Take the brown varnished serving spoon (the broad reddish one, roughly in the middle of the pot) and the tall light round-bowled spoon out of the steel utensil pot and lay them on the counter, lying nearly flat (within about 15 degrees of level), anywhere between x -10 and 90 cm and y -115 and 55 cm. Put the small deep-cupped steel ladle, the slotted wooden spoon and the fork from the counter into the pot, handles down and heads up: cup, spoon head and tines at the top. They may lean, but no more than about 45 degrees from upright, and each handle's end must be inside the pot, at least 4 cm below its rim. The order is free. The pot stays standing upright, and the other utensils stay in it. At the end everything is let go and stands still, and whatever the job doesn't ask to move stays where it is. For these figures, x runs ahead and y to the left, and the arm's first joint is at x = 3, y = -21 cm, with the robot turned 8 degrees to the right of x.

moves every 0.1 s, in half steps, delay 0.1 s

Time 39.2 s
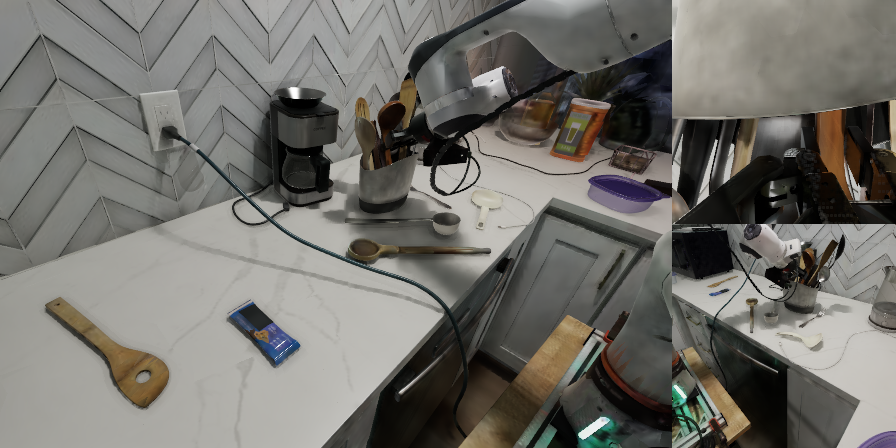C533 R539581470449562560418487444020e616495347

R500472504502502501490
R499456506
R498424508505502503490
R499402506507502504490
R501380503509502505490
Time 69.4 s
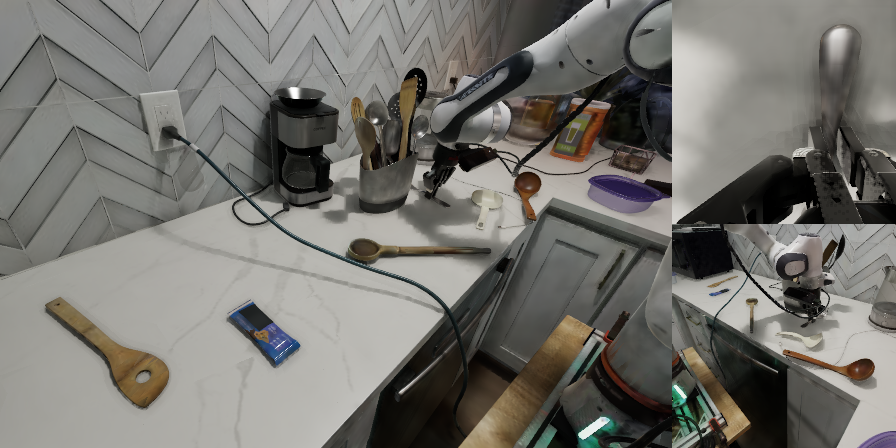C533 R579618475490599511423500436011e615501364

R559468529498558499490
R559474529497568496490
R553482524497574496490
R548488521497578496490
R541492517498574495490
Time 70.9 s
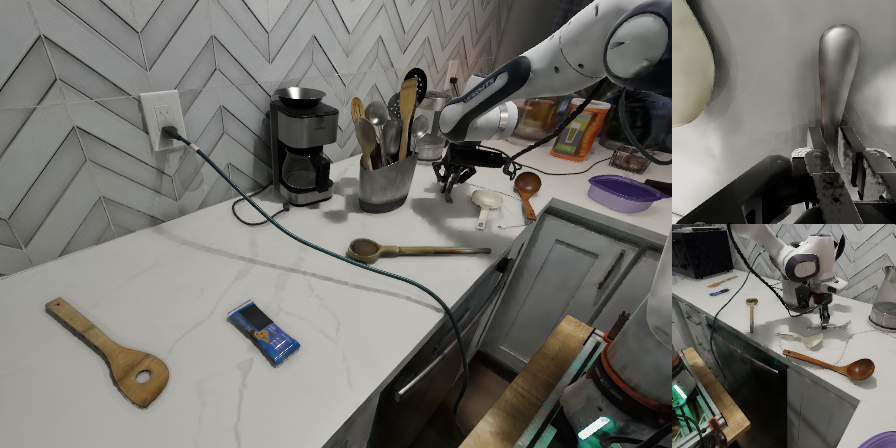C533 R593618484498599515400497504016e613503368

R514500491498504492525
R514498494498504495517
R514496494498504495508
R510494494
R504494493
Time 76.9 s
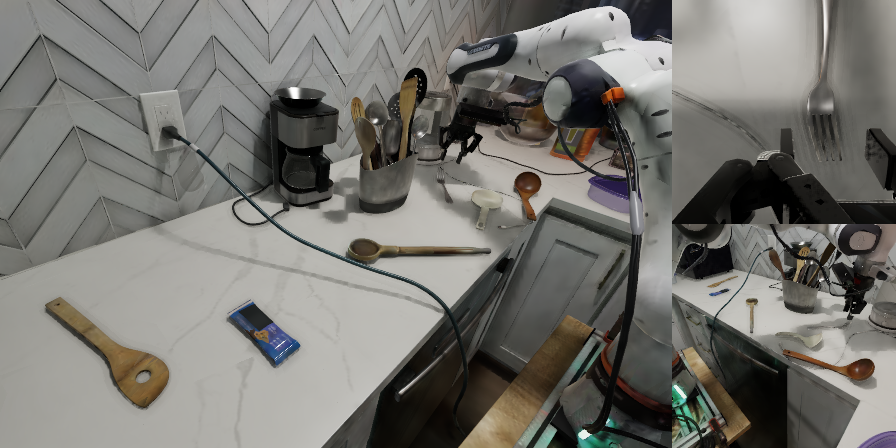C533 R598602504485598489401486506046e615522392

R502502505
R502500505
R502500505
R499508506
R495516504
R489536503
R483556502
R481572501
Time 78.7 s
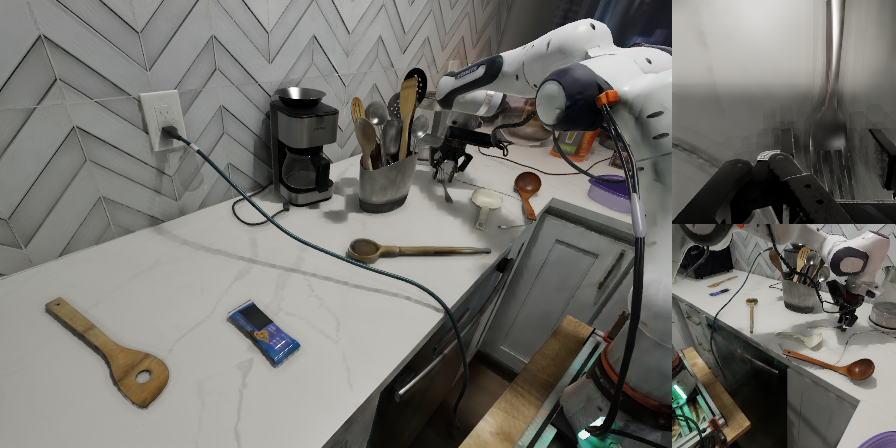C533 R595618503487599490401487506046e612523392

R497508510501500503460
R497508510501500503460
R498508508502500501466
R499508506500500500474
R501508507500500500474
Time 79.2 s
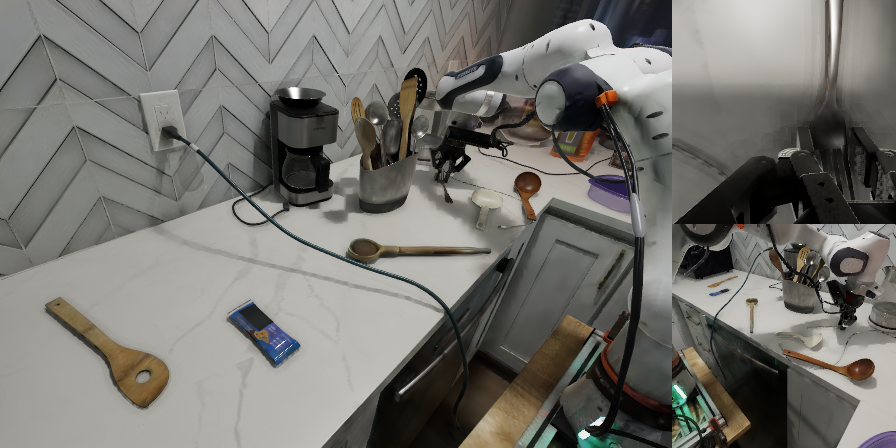C533 R594618503486598490401486507025e612523392

R502508505500500500474
R502508505
R502508505
R502508505
R502508505
R502508505
R502502505
R502498505
R502482505
R501466503
R500434500500498500490
R501402494
R497370476504492500490
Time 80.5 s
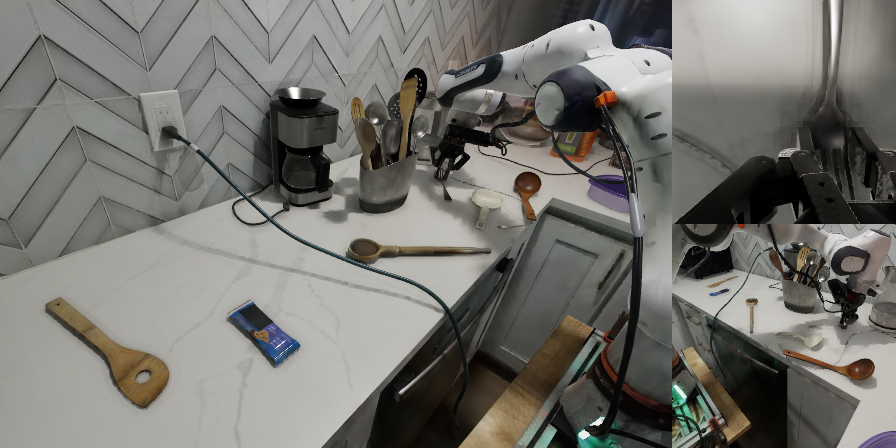C533 R593616505485599491401486506025e612523392

R494348456507486499490
R488332425514476499490
R484328398518468496490
R479334373522460496490
R474340362529458497490
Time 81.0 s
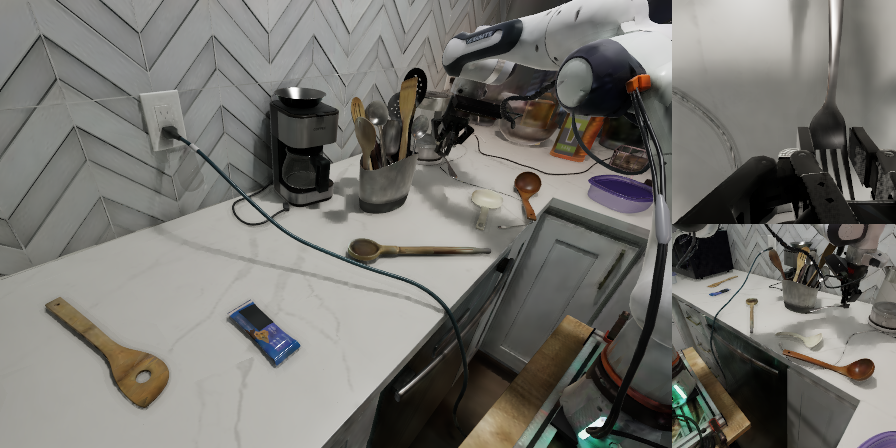C533 R589591502484599499401484494025e614514383

R464352359533454502490
R456362357538452505490
R439374359543450509490
R426382363545448513490
R410396371551448518490
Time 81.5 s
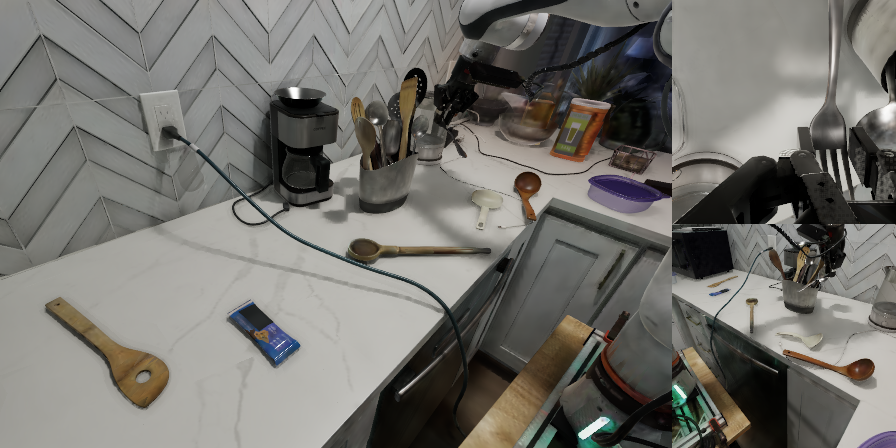C533 R576564486477596517408484465025e622497358

R401406379555448525490
R388420388557450533490
R378430394557452542490
R371438402557454546490
R367444409558456549490
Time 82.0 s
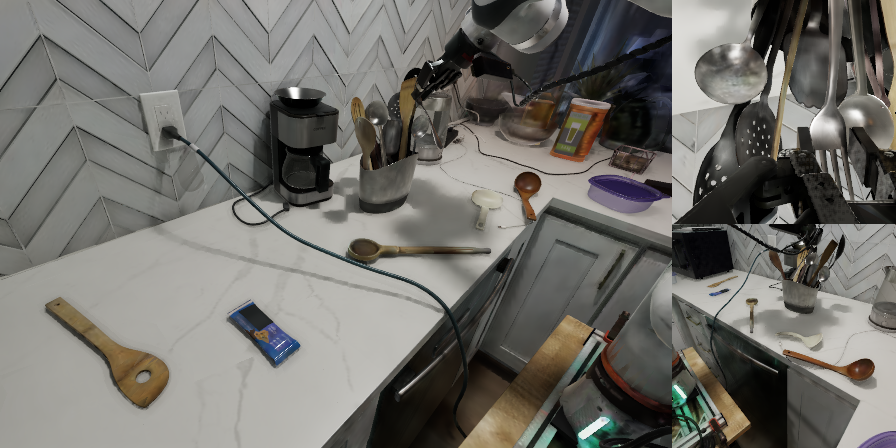C533 R552546471450578538426486434025e632492338

R381452421552460546490
R397458429548466542490
R429468446537474529490
R453470457527478521490
R479474468518484512490
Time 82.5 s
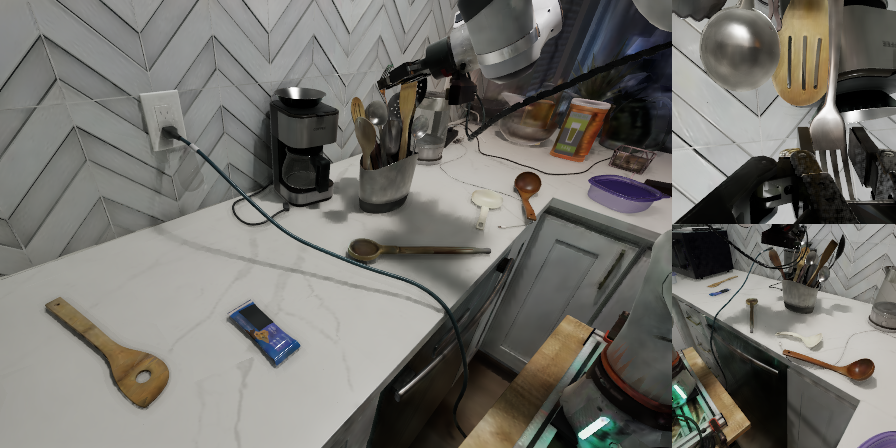C533 R528539461424548545445490417025e637492338

R496474478511488508490
R502472483508492506490
R504474484504494505490
R500476482504494505490
R500478482505494503490
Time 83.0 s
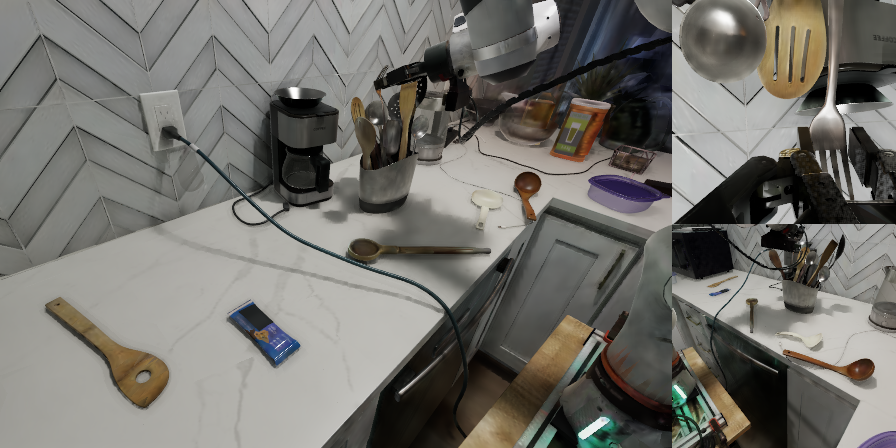C533 R527538460422543544448492415025e638492339

R501480485504494502490
R504488488
R505498491
R502506492
R500508496
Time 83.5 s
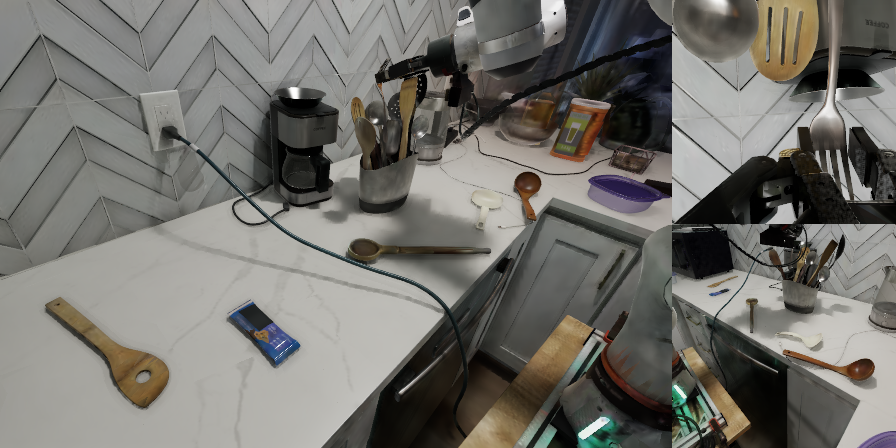C533 R527535458420541544449493414025e641492338

R499508497
R498504499
hold
hold
hold
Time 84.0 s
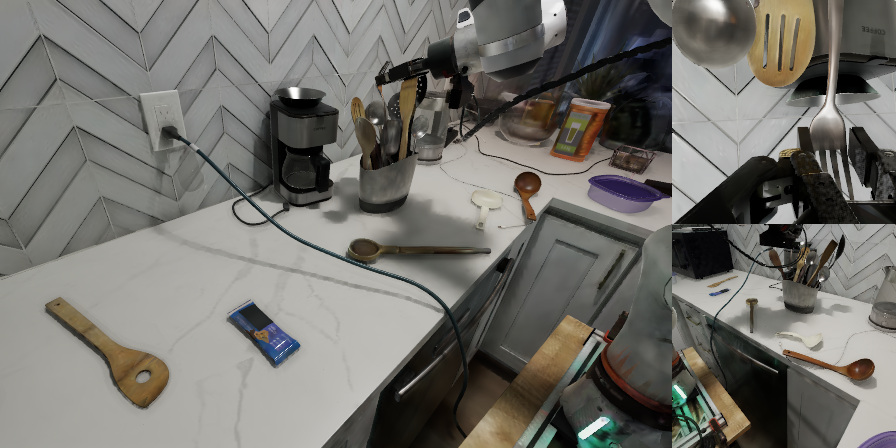C533 R527536458420542543450494413025e641492338

hold
hold
R504510500501502503490
R506520497502502505490
R508550493505502507490
R510574490507504508490
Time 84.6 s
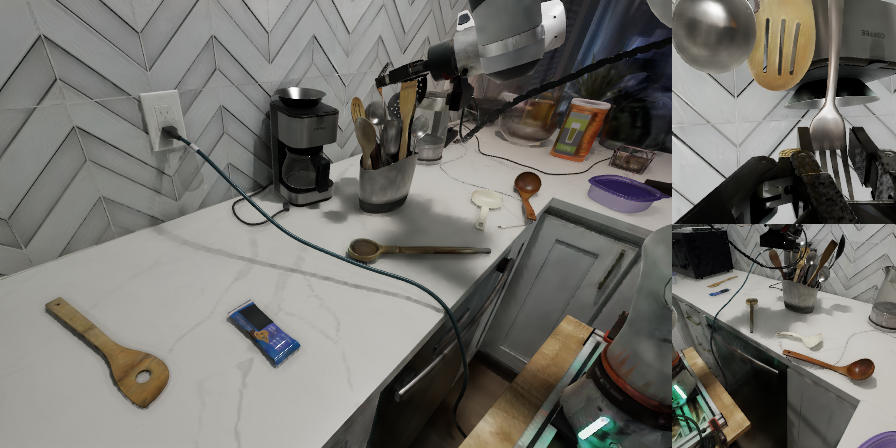C533 R527538458419541542451493413025e641493339

R513596489506504506490
R512608490506504501490
R510614494505504498490
R506618497
R502614501
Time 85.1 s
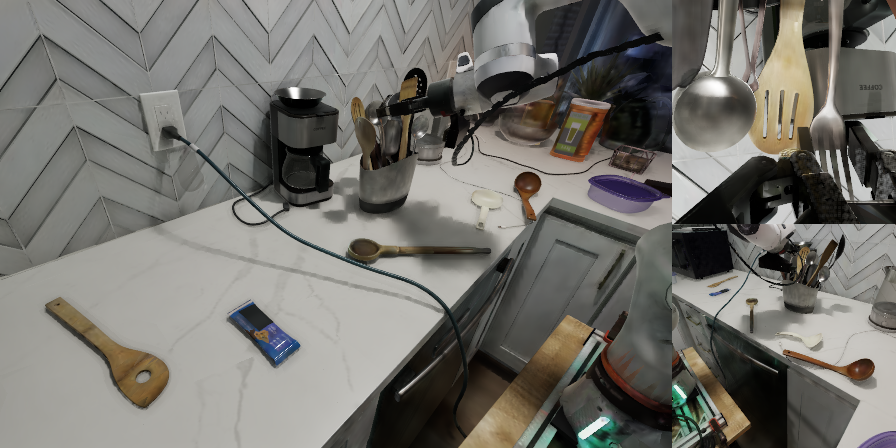C533 R529555455418537544450492413025e641493342

R503608504
R502590508
R503574511
R503554511
R503540511
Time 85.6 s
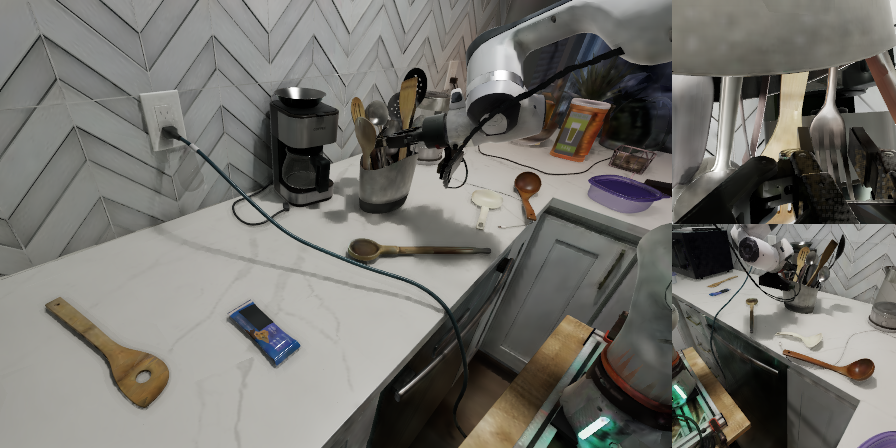C533 R530572453418537543451493413025e635493343

R503526511
R503516511
R502510510503504499515
R502508510502504501515
R502508510502504501515
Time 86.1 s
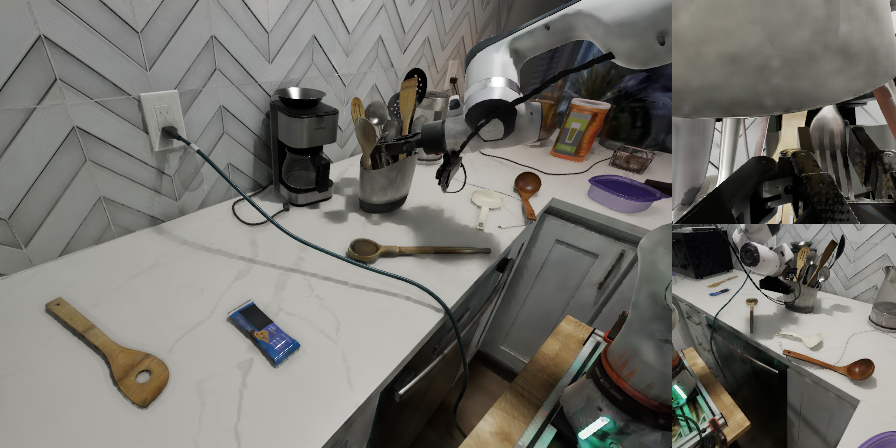C533 R530575453418538543451493413029e632493344

R503510511503504499508
R504510509
R501508507
R498504504
hold
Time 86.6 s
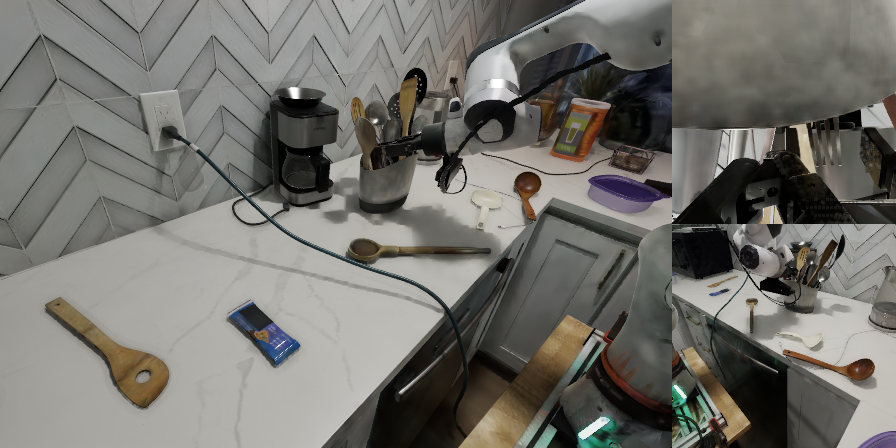C533 R530576454419537545450494414040e632493344

R497498501
R497496501
R496496503
R498496504
hold
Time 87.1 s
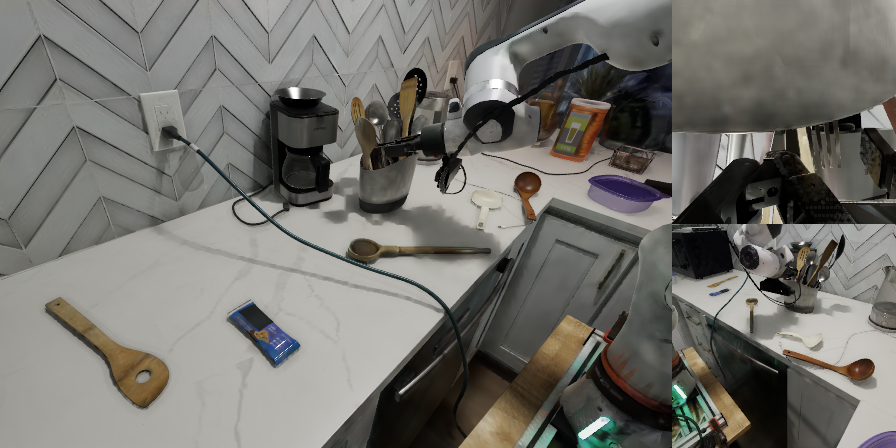C533 R530576454419537545450495414040e631493344

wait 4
R507496495
R514492491
R535478480
R554464467
R580444448
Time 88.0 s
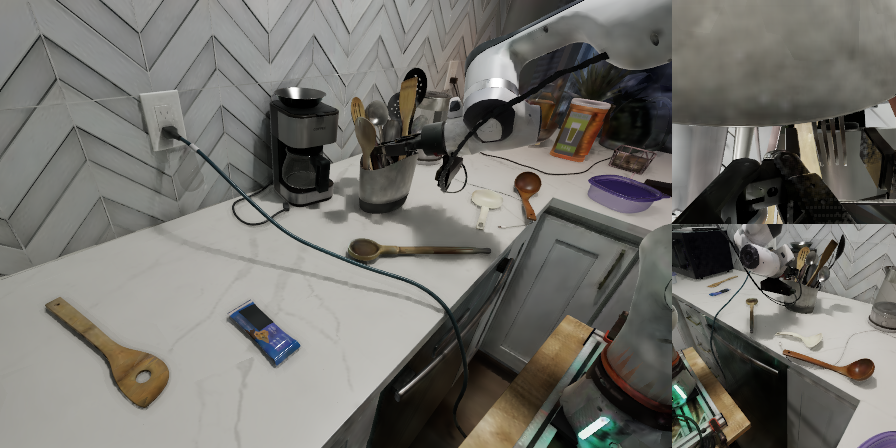C533 R531575455420538546449495414040e633493344

R599428430
R604420420497496505500
R602418416496496507500
R581434421496494507500
R562452431497494505500
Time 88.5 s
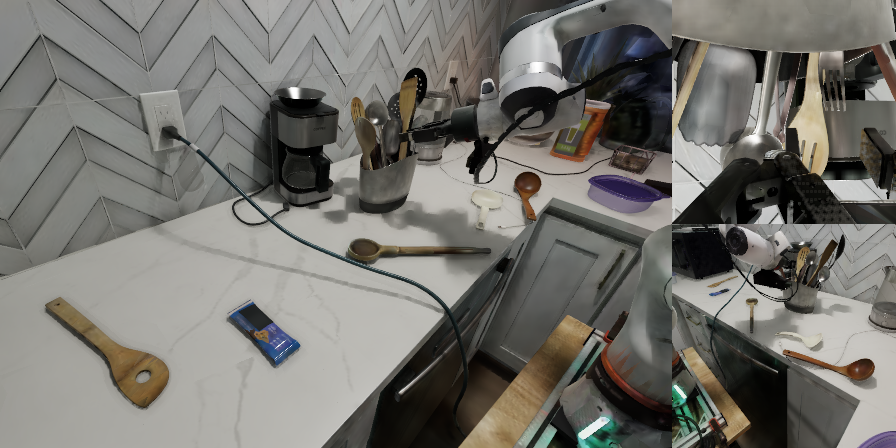C533 R546564450421539547447496415040e651494336

R536476445498494504500
R521494457
R510506469
R508510477
R506510480
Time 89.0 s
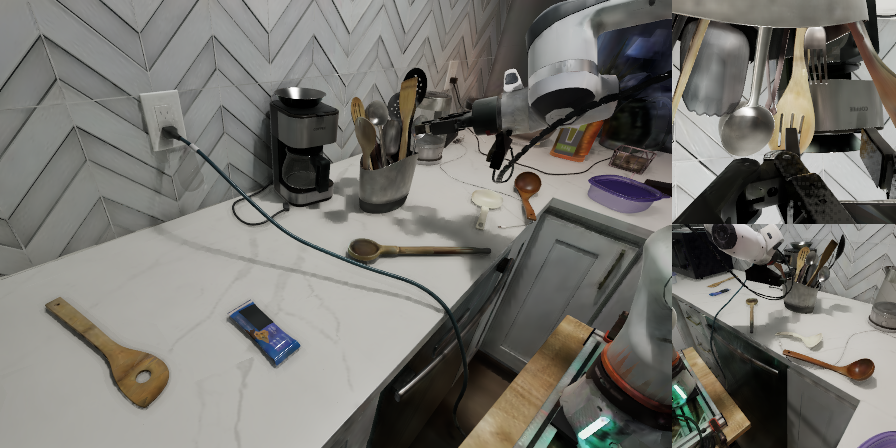C533 R552558445419536546449495414040e663498331

R507508483
R507504483
R505500487
R503498490
R500498496
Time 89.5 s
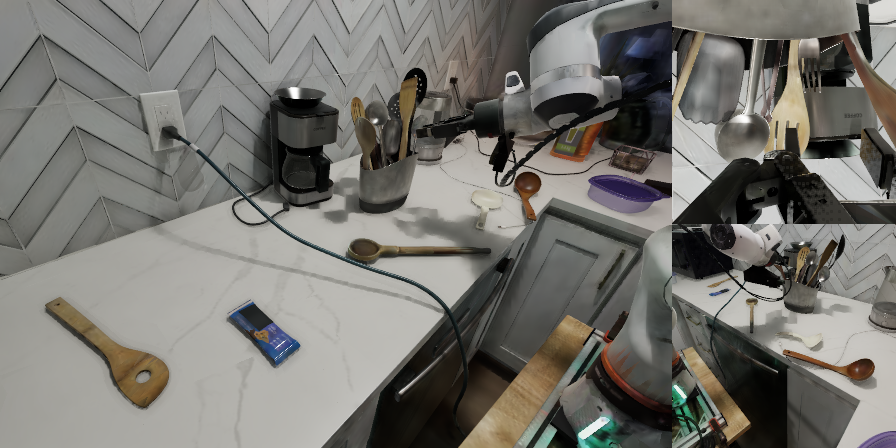C533 R552560443419538545450494414040e665498331

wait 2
R498502504
R498502504
R498502504
R498502504
R498502504
R498502504
R500502504
R500502504
R500502504
R500502504
R500502504
R500500504
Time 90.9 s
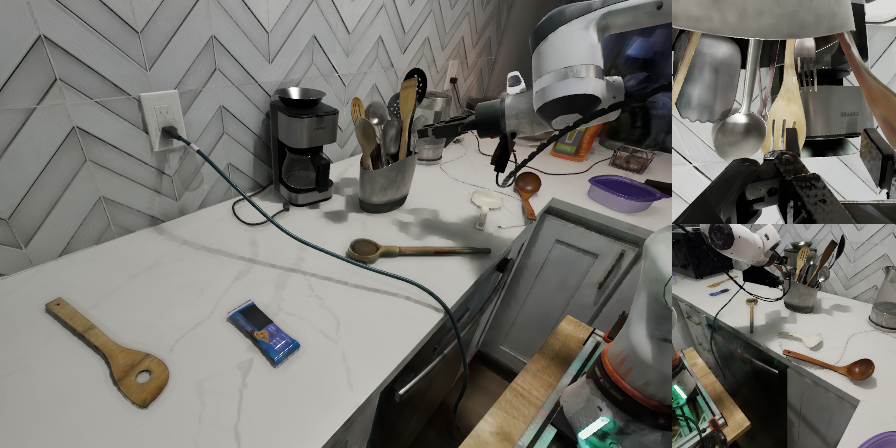C533 R552559442419537545450494414040e666499330

R500498504
R500498504
R500496504
R498496504
hold
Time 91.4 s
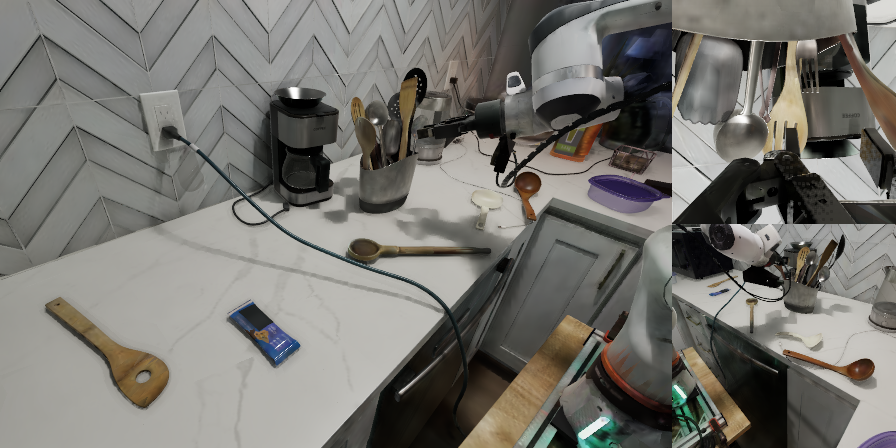C533 R553560442419538545450494414040e666499330

hold
hold
hold
hold
hold
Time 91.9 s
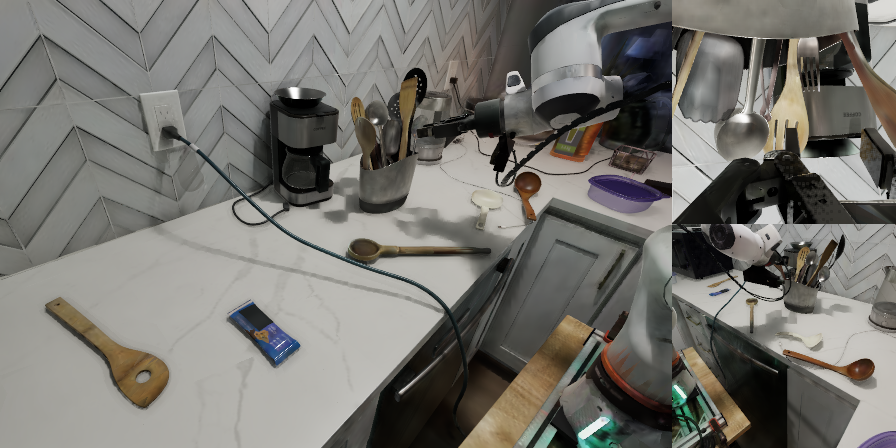C533 R552559442419538545450495414040e665499330

hold
hold
hold
hold
hold
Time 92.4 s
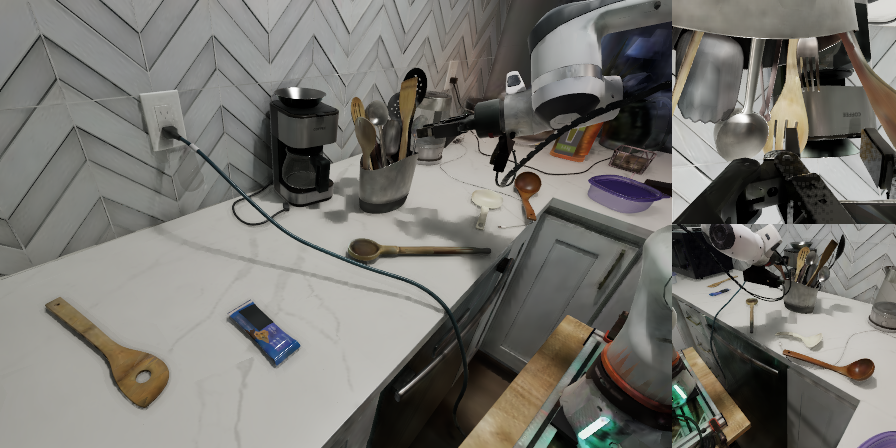C533 R552559442419538545450494414040e665499331

hold
hold
hold
hold
hold
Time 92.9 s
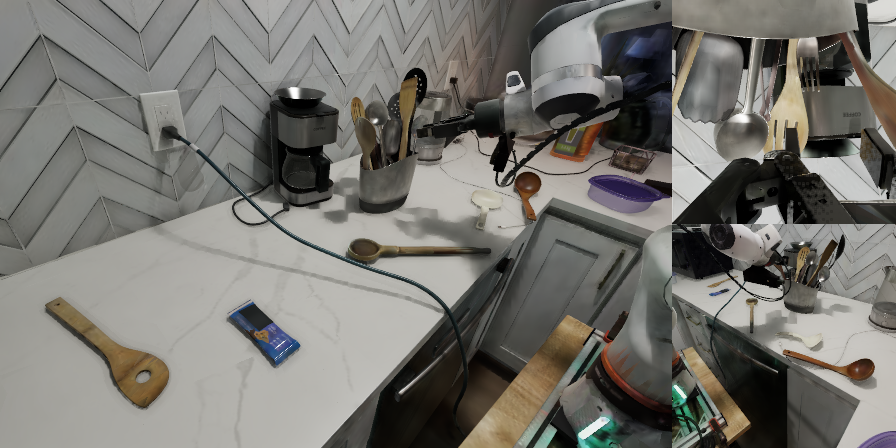C533 R552559442419538545450494414040e665499331

done
